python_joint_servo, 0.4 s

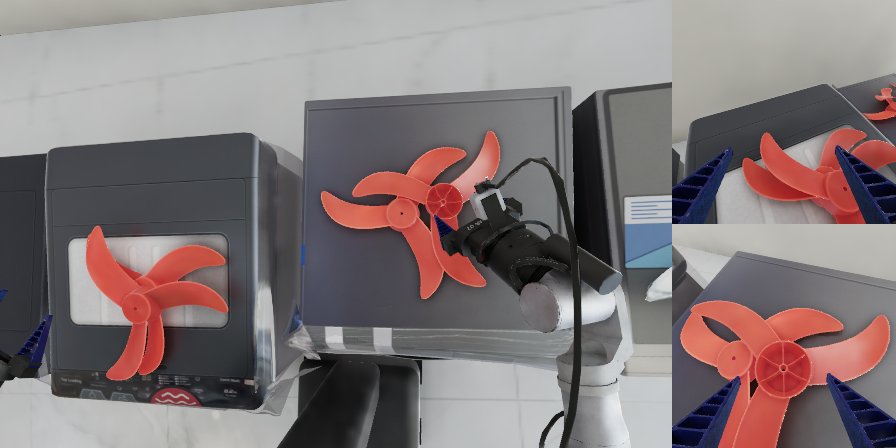R joints -41 -69 25 -76 -103 54 -118, 535 -317 103, 57 49 -66, 51 -84 -19, 89. L joints 42 58 70 -121 123 51 125, 339 422 333, 89 -35 -29, -37 -93 0, 103. Camera 453 -238 894, 6 20 -98, 2 -98 -20
right.servo_j([-0.714, -1.210, 0.428, -1.334, -1.794, 0.947, -2.057])
right.gripper.move(0.089)
left.servo_j([0.741, 1.017, 1.218, -2.113, 2.150, 0.889, 2.180])
left.gripper.move(0.103)

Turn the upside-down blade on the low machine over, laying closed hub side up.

right.servo_j([-0.740, -1.119, 0.462, -1.260, -1.748, 0.921, -2.096])
